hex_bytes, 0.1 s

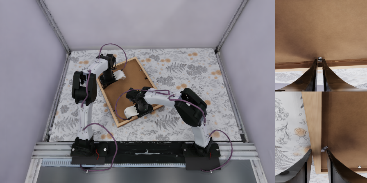R 45 938 391, 0 100 2, -45 -2 89, 27. L -237 939 564, -5 100 -4, 41 -1 -91, 7. Camera 959, -2 87 49, 100 2 0

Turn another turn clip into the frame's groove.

8077F2800800800800FFF800800800800800800FFF
